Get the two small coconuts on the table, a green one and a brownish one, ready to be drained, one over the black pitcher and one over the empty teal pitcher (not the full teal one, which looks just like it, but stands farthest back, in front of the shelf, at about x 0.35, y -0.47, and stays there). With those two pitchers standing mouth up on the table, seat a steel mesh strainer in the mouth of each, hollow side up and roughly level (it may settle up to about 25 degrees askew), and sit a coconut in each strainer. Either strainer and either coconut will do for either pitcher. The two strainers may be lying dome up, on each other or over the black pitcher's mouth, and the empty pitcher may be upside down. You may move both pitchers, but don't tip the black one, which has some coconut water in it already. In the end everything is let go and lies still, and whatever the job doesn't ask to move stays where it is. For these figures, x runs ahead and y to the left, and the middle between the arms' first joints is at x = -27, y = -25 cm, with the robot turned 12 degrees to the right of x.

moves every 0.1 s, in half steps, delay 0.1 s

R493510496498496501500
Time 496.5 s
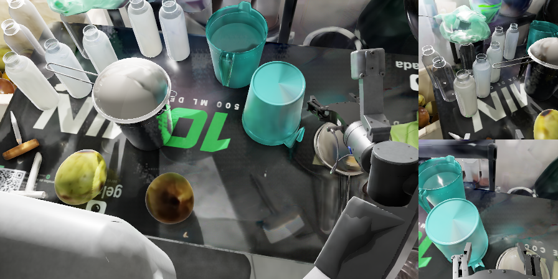C565 R552661349495559580600503504071e519650231 L361659343548557566582498442071e363630225

R487518491496492499500
R476546476491480496494
R467566464488470495494
R473592451484460494493
R481604447481454493500
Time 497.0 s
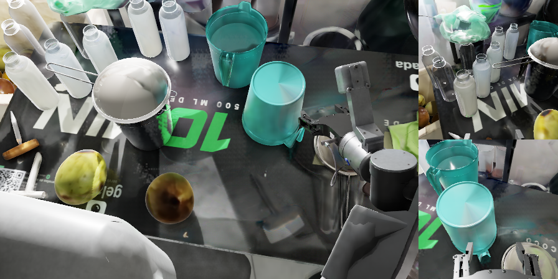C565 R546670345483564575598501522065e523648227 L361659343548557566582498442071e363630225

R498610465480456489500
R504606486483458490500
R506582513488468493500e564474542
R504562528492480494500e551480546
R500536523496490495500
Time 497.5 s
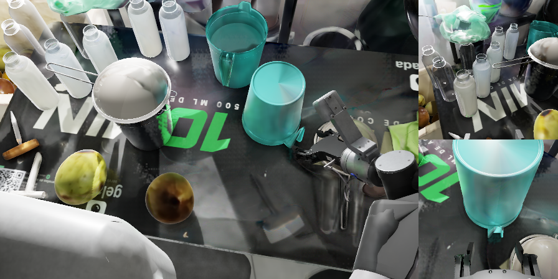C565 R544694341464574557584500554063e537642228 L361659343548557566582498442071e363630225

R496520516
R498508509
R497502505
hold
hold
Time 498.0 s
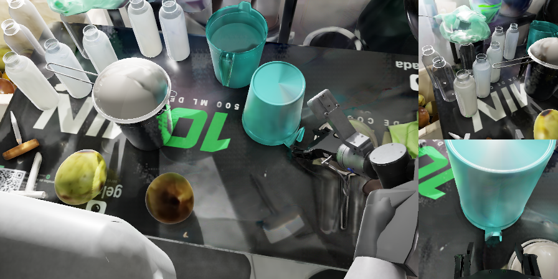C565 R544698343464575555583499556063e539641232 L361659343548557566582498442071e363630225

hold
R496506507
R493514512
R487526518
R484532523
R483528522e500502523
R487522520e504500520
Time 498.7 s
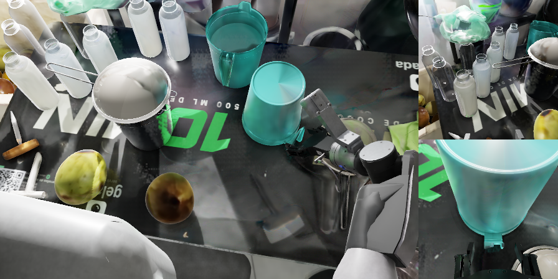C565 R541703347464575555583499556063e538642236 L361659343548557566582498442071e363630225

R493516512
R496508507
R497504503500498500460
R501502502500498500460
R500500500500500500460
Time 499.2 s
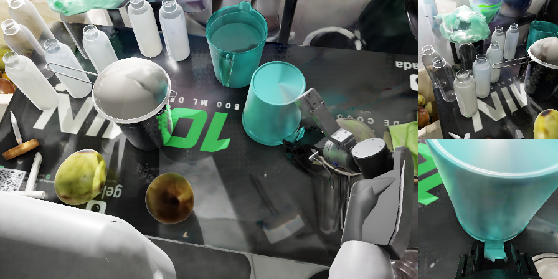C565 R540706349463575555583499556041e538643238 L361659343548557566582498442071e363630225

R500500500500500500468
R500500500500500500471
R500500500500500500471
R500500500500500500471
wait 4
R500494500 L511494501499502496500
R500486500 L523488502500504492500
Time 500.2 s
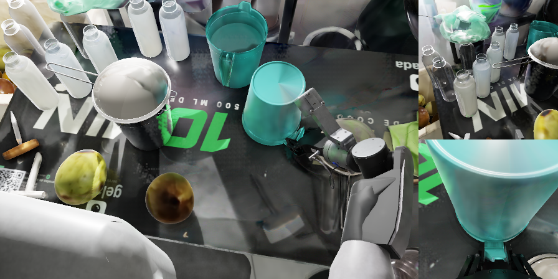C565 R540706350463575555583499556030e538642238 L362659343549557566582497442071e363630225

R496464493503500503490 L554474507499512482489e466480504
R492446486504502507490 L578462511497518474489e453476511
R483424470508504514490 L598458507493524469481
R471410456512506521490 L615448508493526462487
R464402442515506525490 L621442515495526460485e463502544
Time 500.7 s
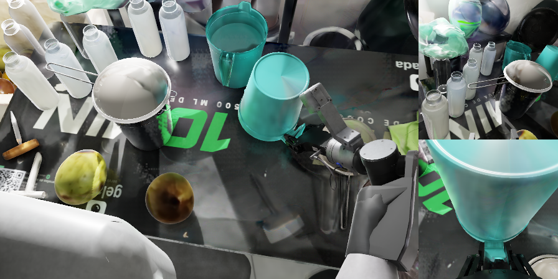C565 R537693346458569559584504555030e537642231 L379650344568546556571478433053e356628229

R458400435517506528490e475490407 L621440515497526459491e460500549
R455398444518508534490e468490420 L620446511493528460493
R453402453518508534490 L618444513495528460500
R444402479522506541490 L619440515497526459500
R437400499526504547490 L618440513494526458500e501528575
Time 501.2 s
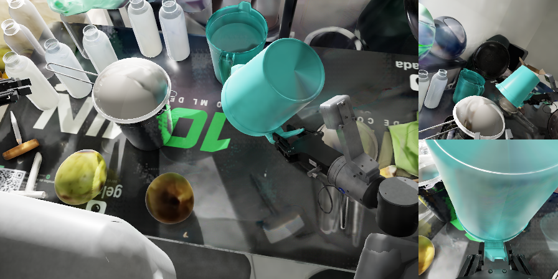C565 R525666334445543571583520552030e529642214 L410635347592518536540453422040e352633243

R435400521529504550490e449520502 L620438513494526458500e508528579
R432400532532502553490e448522515 L618444513495528460500
R431412537530500554490 L620440513496528457500
R433412542531498556490 L619438515496526457500
R436416546531498556490 L620436513494526458500
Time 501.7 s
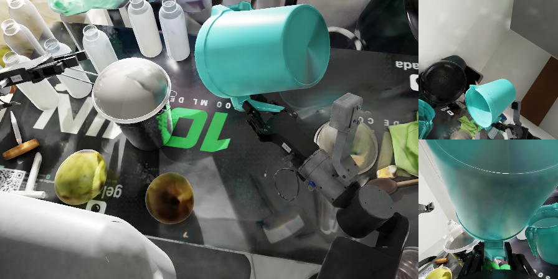C565 R508642340437496578570542559030e515647217 L439620350598483514501441420040e360642262

R437420548530496554490e452520549 L620436513493526456500
R446434543526496547490e472512541 L616438512495524460500
R454450536519496538490 L611438509496522466500e583512572
R471466523512498526490 L593444504499516475500e564504556
R481476514508498514490e511502509 L578456502500510485500
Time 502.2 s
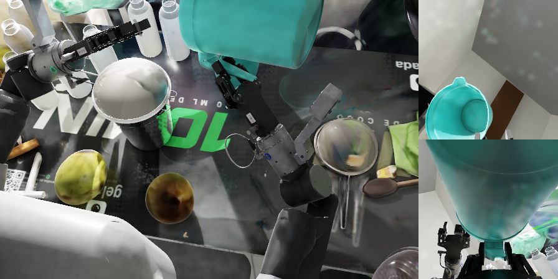C565 R496626350446455571549552570030e504651227 L467605353588452496466442426040e380649279

R493488506504500505490e534498496 L548470501500504492500
R494500500 L529480498
L512492499
L506496498
hold
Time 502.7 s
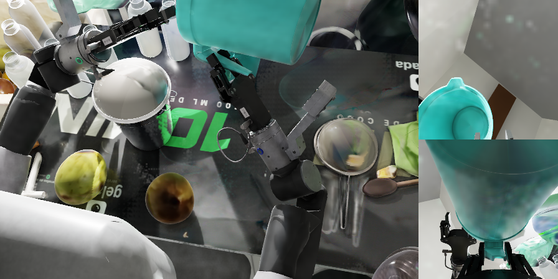C565 R494624351448452570547552571030e506651228 L476600353585448494461444427040e387649284

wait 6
L506494500501502502500
L514488498502502501500
L526480497504502501500
L534474494507502502500
L532474495
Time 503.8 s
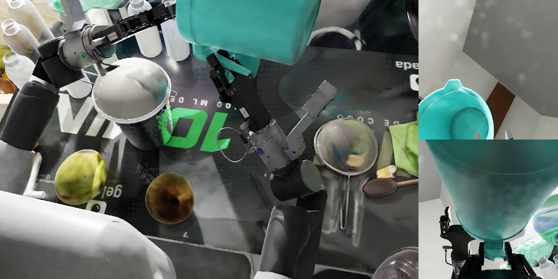C565 R494624351448451570547552571030e506651228 L480598353586449492461445426040e389649286

L528480496e504496515
L520486496e497496511
L512492497
L504496499500500500460
L499496498500500500460
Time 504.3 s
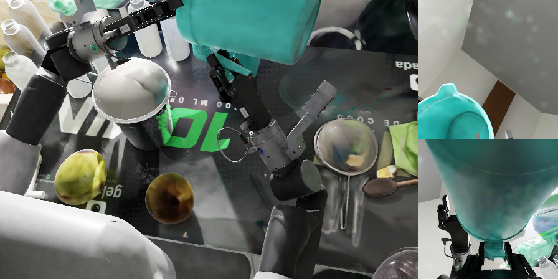C565 R494624351448451570547552571030e506651228 L486594352586450491461446426033e391648289

L499496498499500498474
L499498498499500498494
hold
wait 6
R501502502500500500540
R501502502500500500540
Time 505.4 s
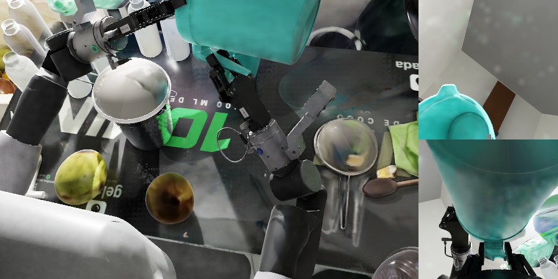C565 R494623351447451570546552572032e507651228 L486594352586449491461446426005e391648289

R503504497500500500536
R505502494500500500516e526496490
R515512481e536492479 Le486496508
R518526468 Le484496509
R537530454496498487500 L502504508506500507496
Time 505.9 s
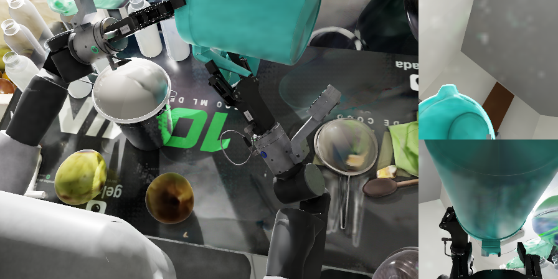C565 R496625349448451570547552572069e511650225 L486594352585449491460446426005e390648290

R553528447491500478500 L502502514509500508496
R567514445486500460500 L506506534520500519496
R570506448481500449500 L511510547531500528496
R570496455482500445500 L513512559542500536496
R562494457482500447500 L518520561547502540496
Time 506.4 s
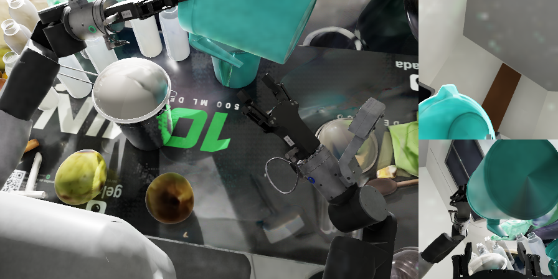C565 R511629337437476574561543566069e525643213 L488596358592466483467454418005e386642301

R545496468487500462500 L524540539548506542496
R529498477493498475500 L529558514545510541496
R513502488494498487500e525476486 L535586477541516540496
R505500494e516484491 L539602455539518541496
R497502497 L535612442539520541496
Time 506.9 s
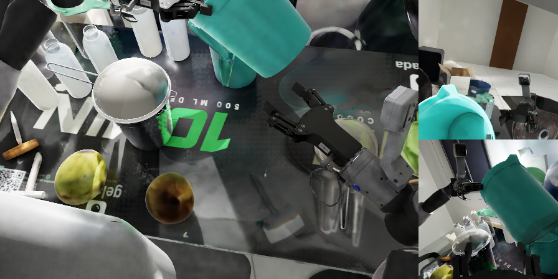C565 R520628331434499575571532563069e536634207 L496612360594511469471479407005e383626319

L528612438539522541496e492460529
L505610438538528539496e486456529
L483614442540532538496
L462614447542534536496
L448612444541536534496
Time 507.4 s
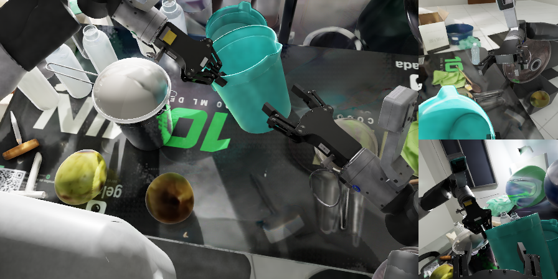C565 R520628331434499575571532563069e537633206 L498642344574554460453499412005e382619325

L446608451536534531496e478460517
L452606456531530528496e484462517
L461590474523520521496
L474574483512514513496
Re509492495 L486548494506506505496
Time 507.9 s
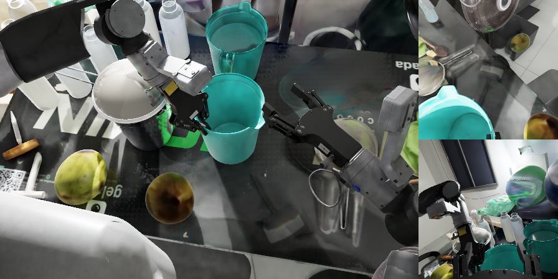C565 R520628331433499575571532563069e537633206 L488666334548580463432507427005e380613328

Re509490495 L493532498e496484507
L496516501e494482508
L490508509
L494502508
L494504508
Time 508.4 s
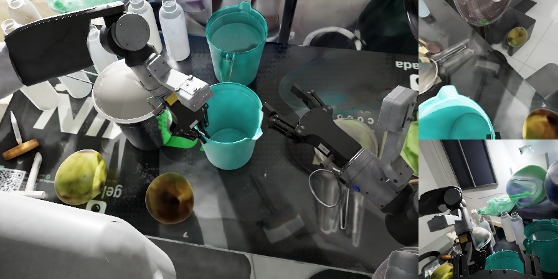C565 R520628331433499575570532563069e538632206 L487672332546581463430507429005e380611329

L493504506
L495504506
L497502503
hold
hold
hold
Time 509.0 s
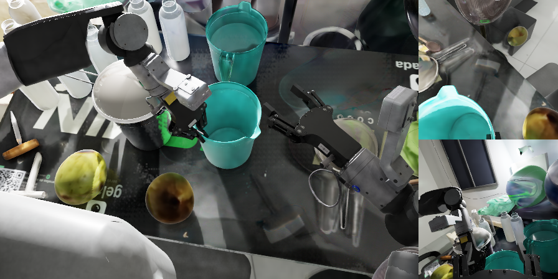C565 R520628331433499575571532563070e538632206 L487672333546581463430508429005e379611329

hold
L501502502
L501506502
L500514500504500499496
L501520498508500500496e495490504
L498522494506500500496e495488506
L498520499506502500496
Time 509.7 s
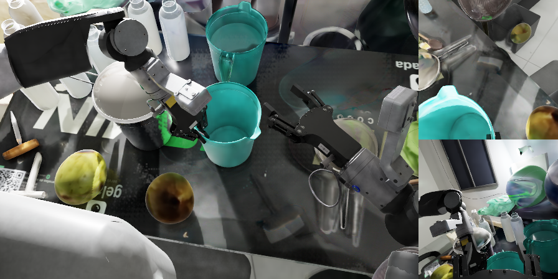C565 R520628331433499575571532563070e538632206 L487675333547582466431510428005e379611329

L500514500
L499510498504500499496
L499506498502500499524
L498504494500502500524
L498504494501500502519
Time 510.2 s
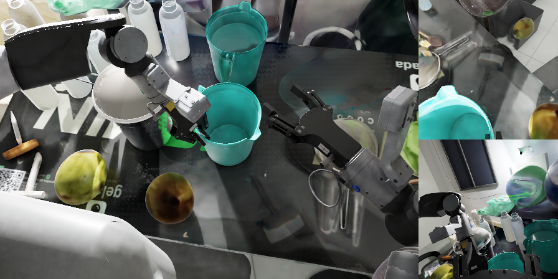C565 R520628331433499575571532563070e538632206 L487677334548582469431513429017e378610329

L499504496
L499504496
L499504498
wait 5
L496494501
L493486504
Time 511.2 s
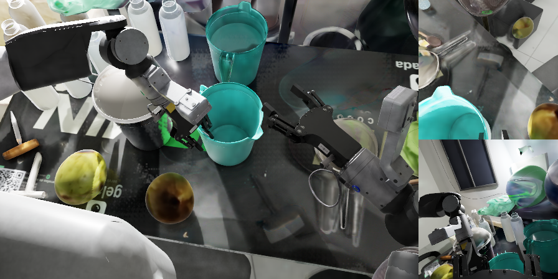C565 R520628331433499575571532563070e538632206 L487678333547583469431513429028e378610329

L487464512
L483444520
L478420531509496504509
L473402537515492510509
L469388544520488513513e478418519
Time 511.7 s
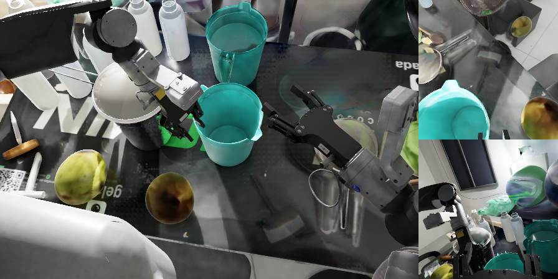C565 R520628331433499575571532563070e538632206 L482667337544585472432512428033e374604330

L463388550525486516508e478408517
L437410556523484516508
L421432556521480515500
L396462559514474513500
L386476558511474509500e420454463
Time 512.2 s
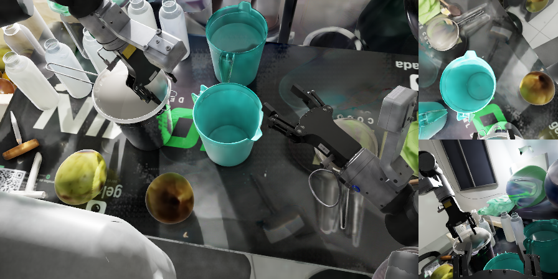C565 R520628331433499575571532563070e538632206 L466646349534594493442515420046e365587331

L376488559509474508500e418458455
L375490557507476508500
L376500553499478504500
L376506553494482500500
L385518548491484496500
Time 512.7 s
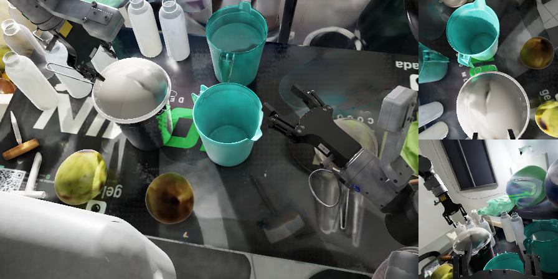C565 R520628331433499575571532563070e538632206 L436645363529596503458515411046e347581320

L397530540488484495500
L429540527488488495500
L454542520491492496500
L483534507e500494500
L496524501e503490503
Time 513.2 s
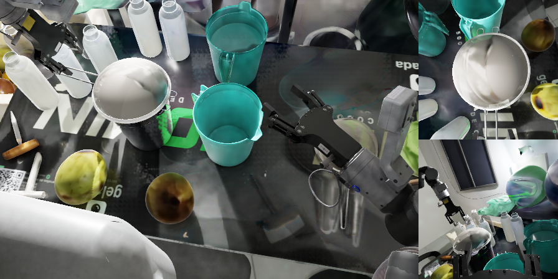C565 R520628331433499575571532563070e538632206 L418653371532595497466509406046e340583313

L502506501
L503498503
L503496503
L502496501
L502496501
L502496501
hold
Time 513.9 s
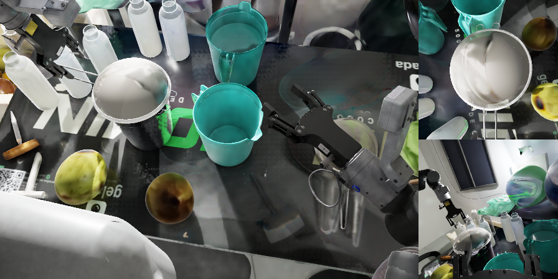C565 R520628331433499575571532563070e538632206 L418655371532595497467508406046e341582314

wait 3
L506512500
L510524499
L515548496498502501500
L519562494497504503500
L517558493
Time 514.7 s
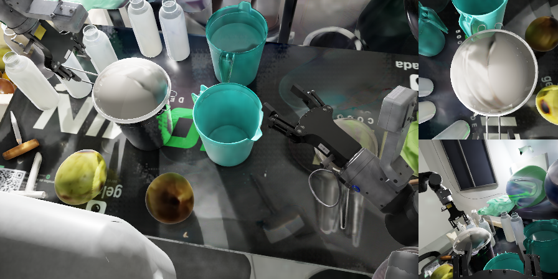C565 R520628331433499575571532563070e538632206 L421660371532595498466509406046e342583315

L513546494
L505530496
L503522497
L500512500500500500460
L498508499500500500460
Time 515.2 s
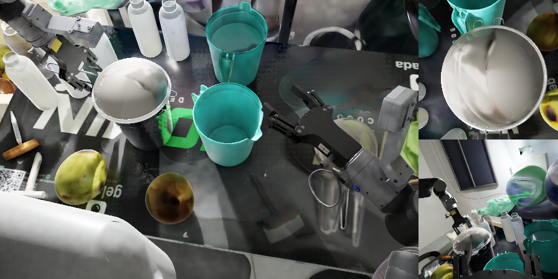C565 R520628331433499575571532563070e538632206 L424668370532595496465508407040e345585318

L496504499500500500466e501492502
L496504499500500500474e501492502
L496504499499500502474
L498504499499498502474
L498504499
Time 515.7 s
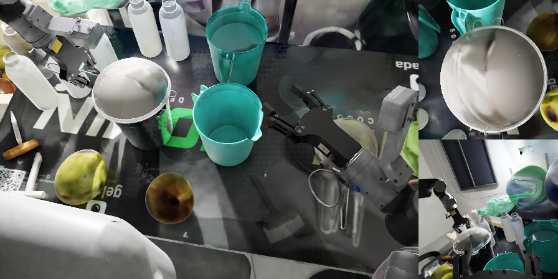C565 R520628331433499575571532563070e538632206 L424668370532595496465508407027e345585318

L498502499
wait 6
R491494498506500505492 L498496501
R483486499511500509492 L498488501
R457472494524500518479 L499468498
R437456491534500525483 L502452499
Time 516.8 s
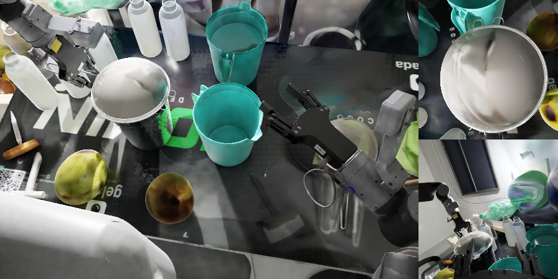C565 R517626331434492575569531565060e534634206 L423668370531595496465507406027e345584318

R418446489544498535483 L519434494497498488490
R411438488549498540491 L534422488493496477490
R415438500544498535495 L553420474487494464490
R424438510535498527500 L568422462480492454490
R442448517522498517500e471522536 L584428459476490447490
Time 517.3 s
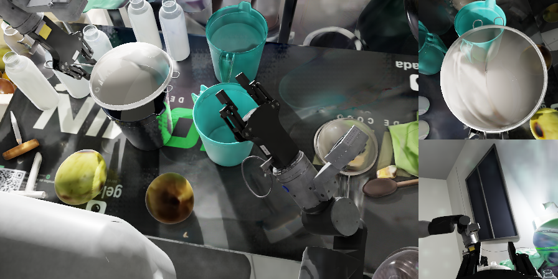C565 R498612329442448563561523576041e516644210 L430652365548587489470504405027e342583315

R458458521511500509500e491514528 L591432463474488445490
R475472515506500505500 L600432473473488443490
R485482506 L607430481473488443490
R495492504 L614438485473490443490
R498496501 L616442485473490443490
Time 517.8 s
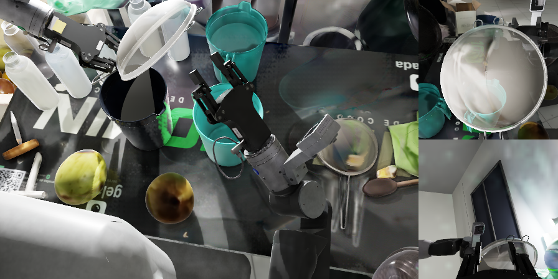C565 R490606332445440559560521577041e512647215 L455635357585548479480493402027e342590314

L619460478473490443490e542580517
Re515498502 L619474474473490441490e554598514
Re517498501 L608490471474492445490
L596498472476494455490
L566498483485496469490
